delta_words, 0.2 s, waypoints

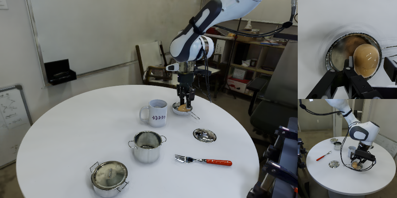R 196 446 808, 8 97 -22, 33 -23 -91, 54. Camera 488, 2 46 89, 100 -5 0

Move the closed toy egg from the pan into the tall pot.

R left 3 down 5 away 1 tipaway 1 cw 3 open 1
